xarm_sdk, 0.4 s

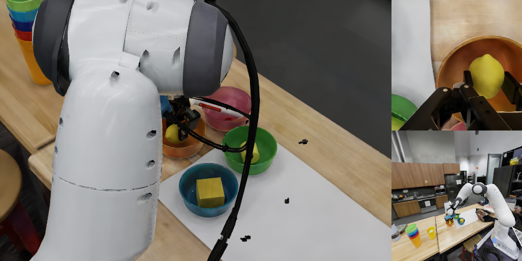R 527 309 52, 0 -1 -100, 25 97 -1, 41. Camera -161 -266 965, 56 42 -71, 60 -80 0
arm.set_servo_cartesian([526.5, 308.9, 52.2, -179.3, 0.4, 165.8])
arm.set_gripper_position(398)

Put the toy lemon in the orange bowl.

arm.set_servo_cartesian([532.3, 309.0, 47.7, -180.1, -0.3, 164.8])
arm.set_gripper_position(9)
